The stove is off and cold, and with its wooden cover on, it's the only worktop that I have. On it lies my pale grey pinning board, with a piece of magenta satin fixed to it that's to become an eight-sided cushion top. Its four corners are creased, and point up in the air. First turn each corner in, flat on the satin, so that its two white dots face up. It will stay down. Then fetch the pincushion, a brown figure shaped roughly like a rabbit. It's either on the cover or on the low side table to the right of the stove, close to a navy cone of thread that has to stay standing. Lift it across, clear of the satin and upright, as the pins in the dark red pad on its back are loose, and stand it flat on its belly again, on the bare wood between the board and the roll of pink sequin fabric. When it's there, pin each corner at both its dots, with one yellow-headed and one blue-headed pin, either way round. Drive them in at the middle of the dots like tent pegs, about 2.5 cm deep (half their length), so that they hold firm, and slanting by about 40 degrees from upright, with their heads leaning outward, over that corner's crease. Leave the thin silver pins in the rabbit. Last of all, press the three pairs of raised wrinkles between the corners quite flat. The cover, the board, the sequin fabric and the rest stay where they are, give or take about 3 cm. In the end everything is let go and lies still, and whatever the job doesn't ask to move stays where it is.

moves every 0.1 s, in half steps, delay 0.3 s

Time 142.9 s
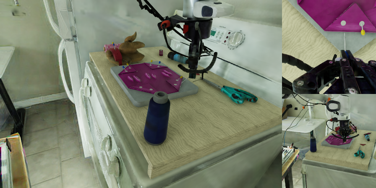C532 R544558371510599493535503594006e436465319

R500498497
hold
hold
R504502501
R504502501
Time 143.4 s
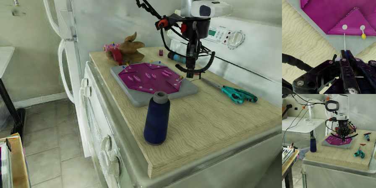C532 R543557371509599495534502594006e434463317

R504502501
R504502501
R504502501
R504502501
R504502501
R504502501
R504502501
R504500501
hold
hold
R504498501
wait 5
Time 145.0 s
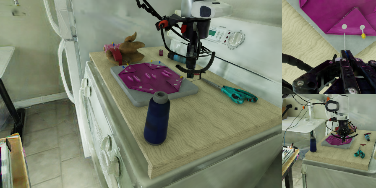C532 R543557371509599495534502594006e434464317

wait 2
R494504500
R489506503
R486510503
R484512504
R484510504
R486510503
R487506501
R487506501
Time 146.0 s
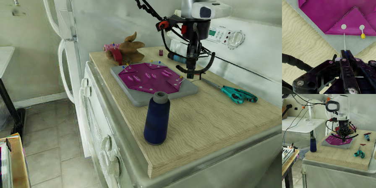C532 R543558371509599495533502594006e435464318

R487504501
R487504501
R487504501
R490502501
R493498499
R494496497
R496494496
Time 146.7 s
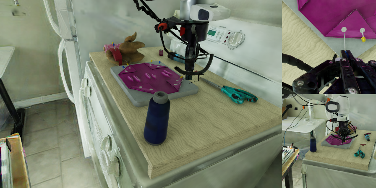C532 R542559372509599494533503594006e435464318

R499494496
R500496497
hold
hold
R503502500
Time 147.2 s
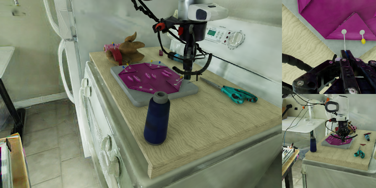C532 R541559372509599495534502594006e434463318

hold
R503502500
R503502500
R504502499
R504502499
R504502499
R504502499
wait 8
R500502503
R496504504
R492510506
R487516507
R483522506
R479524504
R476524504
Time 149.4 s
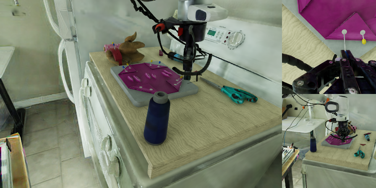C532 R541560372509599495534502594006e434463318

R475526506
R479520504
R483512503
R486506500
R489504500
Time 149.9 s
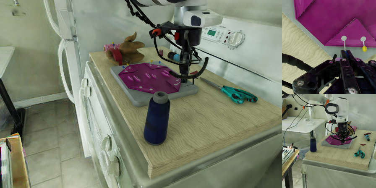C532 R539563373509599494534502594006e434464318

R489504500
R489502500
R490502499
R490502499
R490502499
R490502499
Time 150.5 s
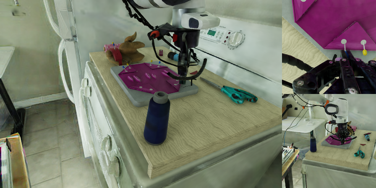C532 R538564373510599494534502594006e433463318

R492502500
R494502500
R496502501
hold
hold
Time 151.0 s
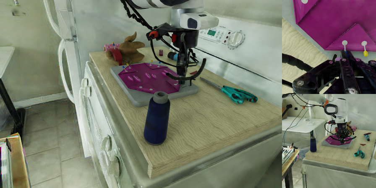C532 R538564373510599495534502594006e433463318

R497502500499500501514
R499502499499500501514
R499502499499500501513
R506496497
R511490497
R513490496
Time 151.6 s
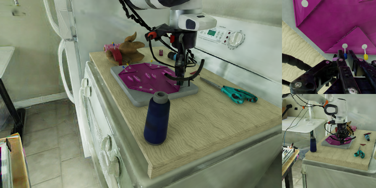C532 R537565373509599494534502594015e433463318

R511490497
R510490499
R506492500
R503496500
hold
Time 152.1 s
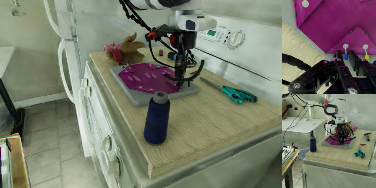C532 R536566373509599494534502594020e433463318

hold
hold
R499476501
R496448504
R475422523500508497500
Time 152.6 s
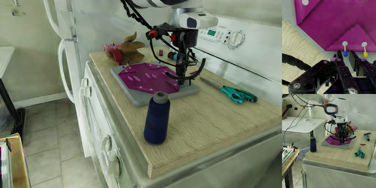C532 R537564373509599494534502594020e433463318

R449404540497516494500
R415418565497530489500
R390436582496540484500
R377462592496546482500
R372484590496550482500
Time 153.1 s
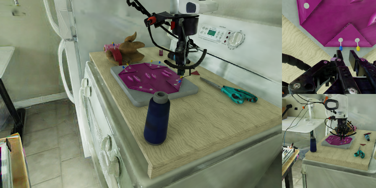C532 R535554376510599492538503592020e430462317

R372494584497550480500
R376496580497550480500
R380494575498550479500
R383490575500550477500
R387484574500550475500
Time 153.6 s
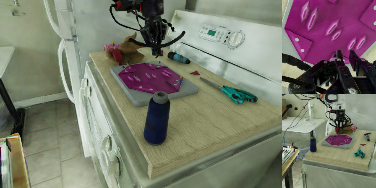C532 R514547394518597484563501578020e422459318

R390480577500550475500
R396478580501548476500
R403482584501544479500
R414488581501536482500
R425492578501530484500
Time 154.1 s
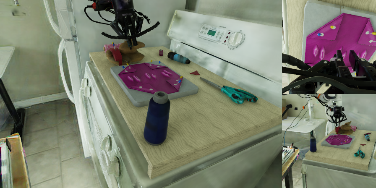C532 R492544408527593476583491555020e417459321

R437504570501522490500
R445512564501518493500
R465528550501512496500
R480538537500508497500
R490534524
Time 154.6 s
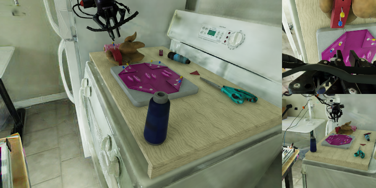C532 R477540420532590471590481539020e414461328

R494524517
R494514514
R493506513
R492506511
R492506511
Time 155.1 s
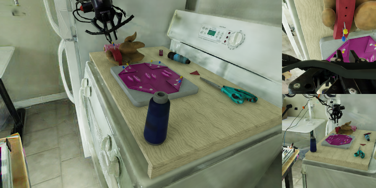C532 R474544425532589468592479534020e415464333

R493508510
R496506507
R499504504
hold
hold
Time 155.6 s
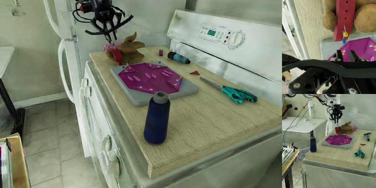C532 R473545426532589468592479534020e415464334

hold
R501510501
R501518504
R503522506
R503524506
R506524506
R504520504
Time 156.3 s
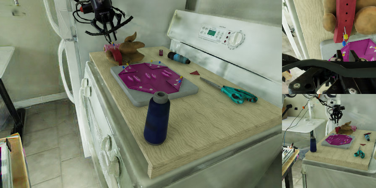C532 R473545426532589468592479534020e415465334

R506520503
R506520503
R506514503
R506510500
R506506500
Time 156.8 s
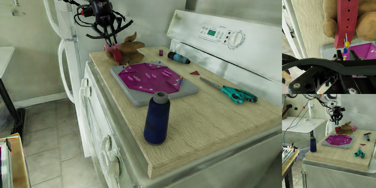C532 R473549428532589468592480534020e416466336

R506504497
R506504497
R506504497
R506504497
R504504496
R501504496
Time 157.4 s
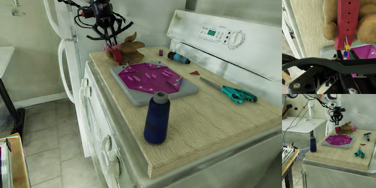C532 R473550428532589468592480534020e416466337

R499502496
R499500496
hold
hold
R499498499
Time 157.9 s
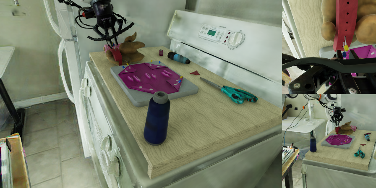C532 R474551428532590469592479534020e416466337

R499496499
R499496499
R499496499
R499498499
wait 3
R499500499501500501481
R499500499501500501481
R499500499501500501483
R499500499500502500493
R499500501500502500495
R499500501500502500495
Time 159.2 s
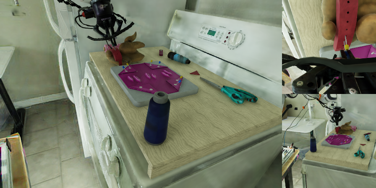C532 R474551428532590469592479534007e416466336

R499500501500502500495
hold
hold
hold
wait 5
R499490499
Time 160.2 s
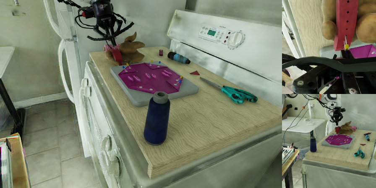C532 R474551428532590469592479533006e416466336

R497480494
R496470493
R494462489
R491442483
R490428479
R505434449504500501495
R521448419508502503495
R542478384514504503495
R555504363517506503495
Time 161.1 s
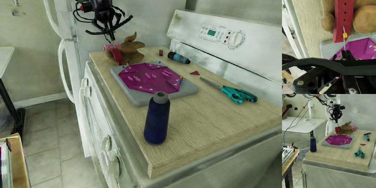C532 R473544426532590470592478532006e415464334

R557522351521506501495
R553530347523506503495
R547530350524504501495
R545526350525504503495
R543522354527504501495
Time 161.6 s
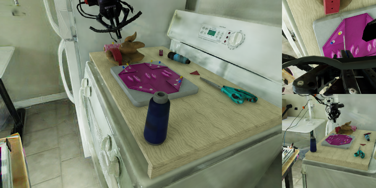C532 R483539408530592475594476522006e412457317

R545518356527506501495
R543516360527506501495
R542514364527506501495
R542516373524504501495
R541516380523502500495
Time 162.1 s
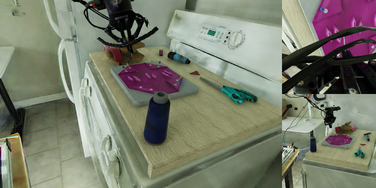C532 R495544382527595487596475511006e406453297

R536524395518500499495
R534530407513498499495
R525538440508496497495
R520544472506496497495
R514538497503494497495
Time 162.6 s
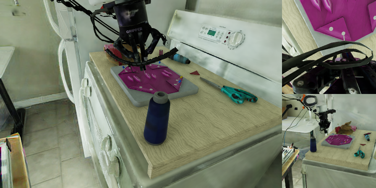C532 R504547360525597497597475501006e401453284

R511532511500494497495
R514526514500494497495
R516522515500494497495
R514516514
R511508508
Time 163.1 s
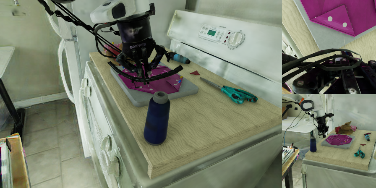C532 R506555353525597501597475499006e401453283

R510504507
R509500506
R509498506
R509498506
R507498504
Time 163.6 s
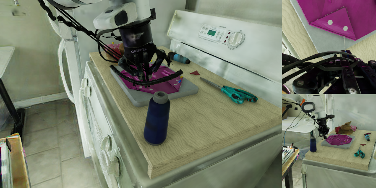C532 R507558354525597501597475499006e402453285

R507500501
R506498500
R504498499
hold
hold
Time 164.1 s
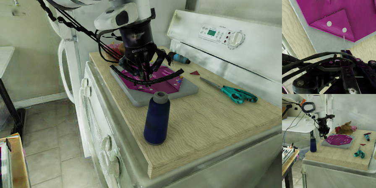C532 R508558355525597502597475501006e402453285

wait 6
R499506504
R500510508
R500512511
R504514513
R504510510
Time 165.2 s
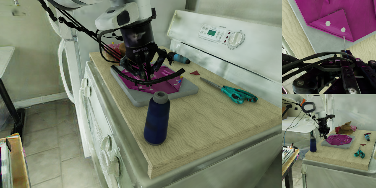C532 R508557355526597502597474501006e403453286

R503506508
R501502507
R500500506
R501498504
R500498503
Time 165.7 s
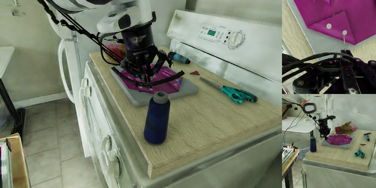C532 R509559356525597501597475502006e404453288

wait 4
R499504504
R500508506
R501514510
R503520514
R503524517
R503524520
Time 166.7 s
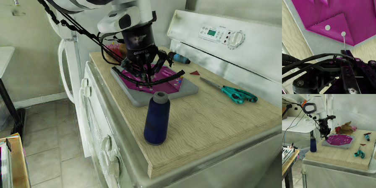C532 R509559357526597502597474502006e404453288

R504524521
R507524521
R507518516
R504514513
R503508508
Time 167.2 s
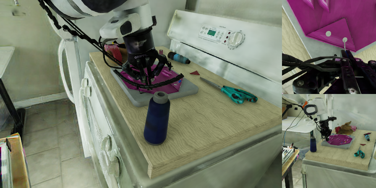C532 R510563359526597502597474501006e406453291

R501504507
R500502506
R500502506
R500502506
R500502506
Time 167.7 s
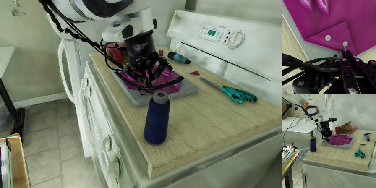C532 R510565360526597502597474501006e408453293

hold
hold
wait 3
R499502499499500501514
R499502499499500501514
R499502499499500501513
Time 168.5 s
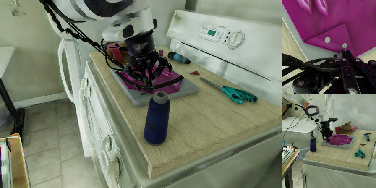C532 R510565361526597502597474501006e408453294

R500498497500500500505
R501494496
R501494496
R501494496
R500496494
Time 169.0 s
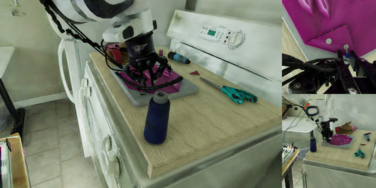C532 R510565362525597501597475502020e409453294

R500496494
R500496494
R500496494
R500496494
R499498496
R490470496
R482444496
R462420524494496500500
R445404555490492499500
R430418594484488499500
R424440619480486497500
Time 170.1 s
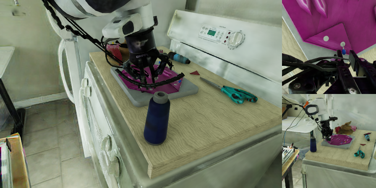C532 R510561361526597502597474501020e407453293

R426466635475486497500
R433484639473486496500
R441492642470486496500
R447496644470486496500
R450494647470484496500
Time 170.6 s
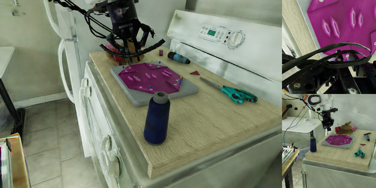C532 R496547378527596497596474511020e403453293

R450490650467484496500
R451488646470486496500
R453486644470486496500
R461490633476490496500
R467492625479492496500
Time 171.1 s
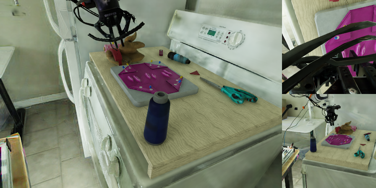C532 R482543403529595485594476525020e408454308

R474502609483494497500
R478510596486496497500
R490528572490498496500
R500540551493500496500
R506536531494500497500
